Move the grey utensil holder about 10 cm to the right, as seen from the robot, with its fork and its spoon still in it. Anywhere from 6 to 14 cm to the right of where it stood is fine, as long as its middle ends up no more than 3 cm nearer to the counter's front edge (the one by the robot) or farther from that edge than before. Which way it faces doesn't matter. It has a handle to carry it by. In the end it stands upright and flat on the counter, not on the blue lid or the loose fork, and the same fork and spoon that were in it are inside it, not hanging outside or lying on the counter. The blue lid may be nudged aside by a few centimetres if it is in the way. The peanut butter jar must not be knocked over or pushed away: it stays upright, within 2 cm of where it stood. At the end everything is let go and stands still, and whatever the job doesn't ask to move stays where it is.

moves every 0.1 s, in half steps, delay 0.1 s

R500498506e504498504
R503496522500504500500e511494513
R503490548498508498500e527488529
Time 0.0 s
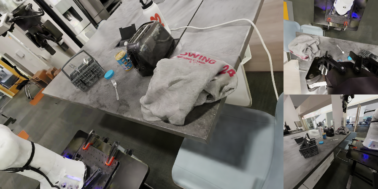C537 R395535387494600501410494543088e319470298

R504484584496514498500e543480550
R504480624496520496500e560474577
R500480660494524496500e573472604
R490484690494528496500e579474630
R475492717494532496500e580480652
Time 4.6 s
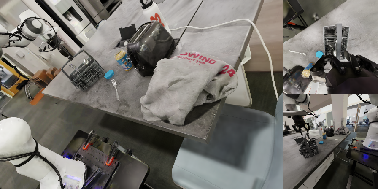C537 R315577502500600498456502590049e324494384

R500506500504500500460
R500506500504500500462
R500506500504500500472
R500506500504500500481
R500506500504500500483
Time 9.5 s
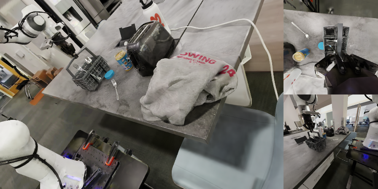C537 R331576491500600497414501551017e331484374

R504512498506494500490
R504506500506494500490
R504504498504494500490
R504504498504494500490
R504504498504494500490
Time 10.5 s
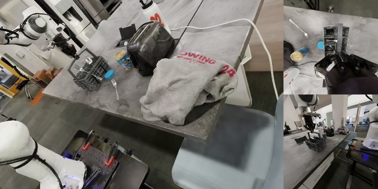C537 R332578490499600500413500549017e332484373

hold
hold
hold
R502498502500500500540
R502498502500500500540
R502496502500500500540
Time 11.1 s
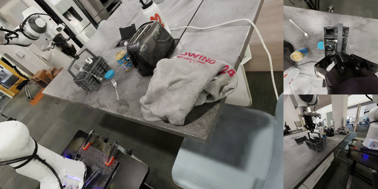C537 R331577490500600500413500549022e332483373

R500500500498500500540
R500482498498500500540
R500464498498500500540
R501434490496500500534
R501410478494500500524
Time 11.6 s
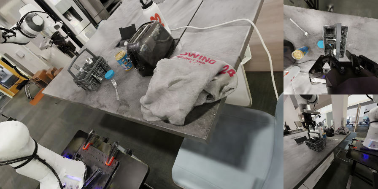C537 R332574491500600502413499549063e332482372

R501432480494500500515
R501462484494500500507
R501494490494500500500
R500514494492500500500
R500520496492500500500
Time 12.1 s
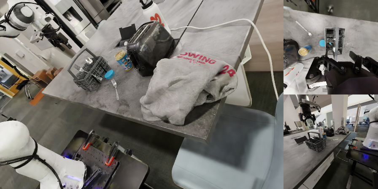C537 R332560489500600503413498549087e331479367

R500520496492500500500
R500518500
R500512504
R500506506
R500498506
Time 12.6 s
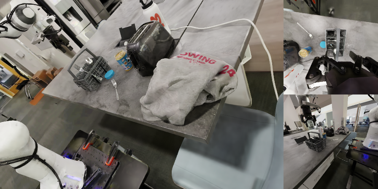C537 R332563488500600500413500549087e331480368

R500496506
R498496502
hold
hold
hold
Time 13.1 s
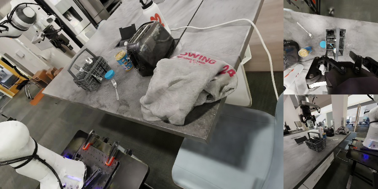C537 R332562489500600500413500549087e332480369

hold
hold
hold
hold
hold
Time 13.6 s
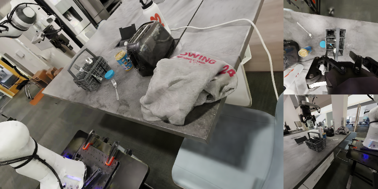C537 R332562489500600500413500549087e331480369

hold
hold
hold
hold
hold
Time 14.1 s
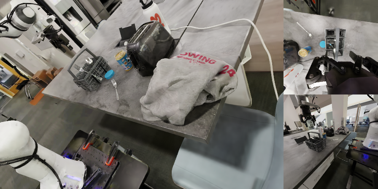C537 R331562489500600500413500548087e331480369

done
